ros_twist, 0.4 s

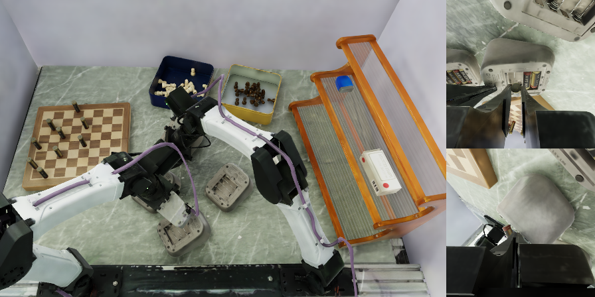R 292 115 81, -18 58 -79, -10 -81 -57, 0. L 227 125 90, 20 -21 -96, -75 59 -29, 14. Camera -171 -6 968, 51 -5 -86, -2 -100 5

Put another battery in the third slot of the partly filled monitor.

right_twist: {linear: {x: 0.000, y: 0.000, z: 0.000}, angular: {x: 0.00, y: 0.00, z: 0.00}}
right_gripper: {position: 0.000}
left_twist: {linear: {x: 0.005, y: -0.003, z: -0.038}, angular: {x: 0.09, y: 0.09, z: -0.01}}
left_gripper: {position: 0.000}
